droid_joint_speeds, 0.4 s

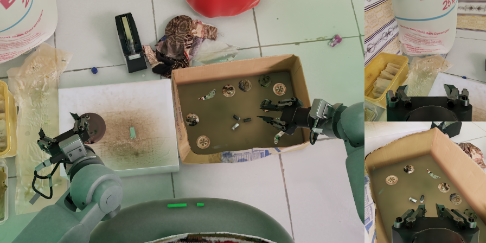R joints -54 61 17 70 -17 1 -58, 450 -190 91, 29 61 -74, 94 -32 10, 22. L joints 75 -60 -1 -110 -51 11 -71, 385 320 206, 61 49 -63, 54 -83 -12, 74. Camera 114 15 1253, 26 1 -97, 2 -100 0

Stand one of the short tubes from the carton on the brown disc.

[0.36, 0.03, -0.28, -0.37, -0.19, 0.27, -0.20, 0.78, 0.18, 0.04, -0.38, -0.15, -0.18, 0.07, 0.17, 0.00]
